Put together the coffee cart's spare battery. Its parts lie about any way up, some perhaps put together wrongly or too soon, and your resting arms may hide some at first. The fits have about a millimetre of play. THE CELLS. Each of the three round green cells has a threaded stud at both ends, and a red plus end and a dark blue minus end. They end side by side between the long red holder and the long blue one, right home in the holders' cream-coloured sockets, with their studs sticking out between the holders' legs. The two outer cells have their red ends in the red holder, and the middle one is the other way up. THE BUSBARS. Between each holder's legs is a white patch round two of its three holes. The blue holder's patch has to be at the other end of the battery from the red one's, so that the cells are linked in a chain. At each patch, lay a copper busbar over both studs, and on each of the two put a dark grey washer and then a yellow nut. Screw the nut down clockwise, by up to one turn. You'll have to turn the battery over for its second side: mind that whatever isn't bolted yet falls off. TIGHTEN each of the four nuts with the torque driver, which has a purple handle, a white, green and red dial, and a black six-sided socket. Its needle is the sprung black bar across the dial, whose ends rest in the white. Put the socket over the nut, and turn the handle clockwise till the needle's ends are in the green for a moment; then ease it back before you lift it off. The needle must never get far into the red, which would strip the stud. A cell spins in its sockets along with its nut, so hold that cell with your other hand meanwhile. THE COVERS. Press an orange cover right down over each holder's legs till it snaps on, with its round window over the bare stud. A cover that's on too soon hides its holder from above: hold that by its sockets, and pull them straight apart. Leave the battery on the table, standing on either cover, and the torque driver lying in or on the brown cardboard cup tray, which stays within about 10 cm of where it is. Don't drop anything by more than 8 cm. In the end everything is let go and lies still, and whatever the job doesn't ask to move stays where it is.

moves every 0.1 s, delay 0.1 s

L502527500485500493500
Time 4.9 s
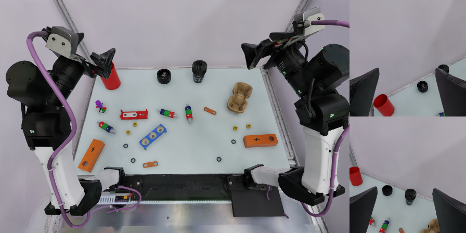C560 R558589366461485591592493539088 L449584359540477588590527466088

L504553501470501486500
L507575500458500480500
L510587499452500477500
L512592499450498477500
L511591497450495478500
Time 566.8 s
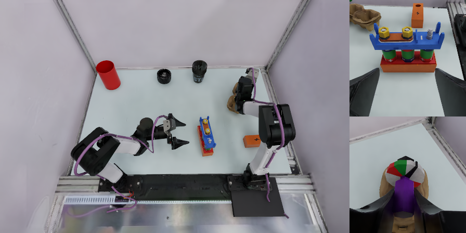C560 R597712424542529586590499457026 L513706349599507515515503401087

R504527504508503502490 L498495499
R504526501505503502490 L499495499
R504518500505502502490 L499495499
R504507502506502502490 L500494499
R503501503507502502490 L500495500
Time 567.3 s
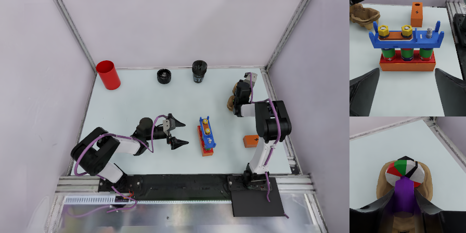C560 R597718425542527586590500456026 L513706349599507515515502401087

R503502502507502502490 L500495500
R504503502506502502490 L500497500
R503503502506502501490 L500498501
R503501502505502501490
R503496502505501500490
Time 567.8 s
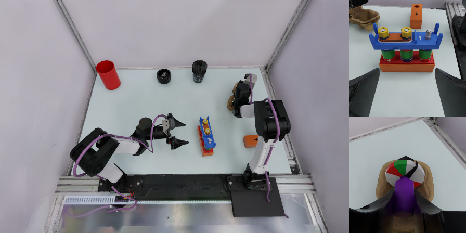C560 R597720425543526587589502455026 L513705348599506515515502401087

R502491503505501500490
R502491503504500500490
R501495502
R500498501
hold
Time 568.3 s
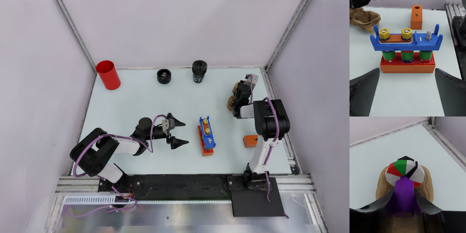C560 R598719426544522587589504454026 L513705349599505515515502401087

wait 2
R499503500
R499505501501499500490
R499509501
R499513501
R499517500
R499517500
R499515500
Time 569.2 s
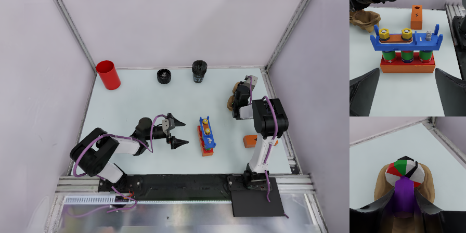C560 R598721426544521587589505454026 L513705349599505515515502401087

R499514500
R499512500
R499513499
R499514498498499500490
R499515498497499500490
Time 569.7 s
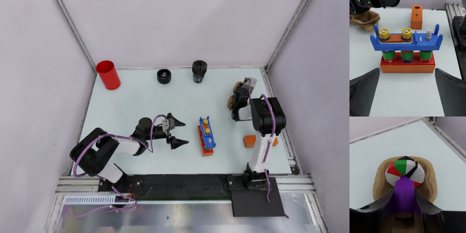C560 R598724426544520588589505454026 L513705349599505515515502401087

R499517497496499500490
R499517497496499500490
R499517497495499500490
R499517496495500500490
R499517496494500500490
